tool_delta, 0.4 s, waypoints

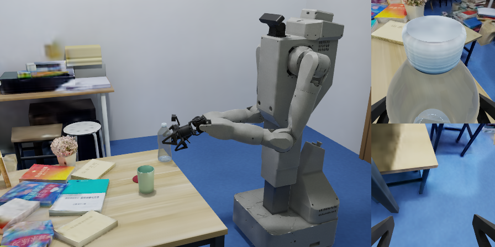R -73 928 2143, -74 64 -19, -38 -18 91, 89. L -111 755 1837, -93 36 0, 0 0 100, 89. Base. Camera 882, 0 34 94, 100 0 0

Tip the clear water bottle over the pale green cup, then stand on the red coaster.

R500500500 L505503503500502499456 B500500500
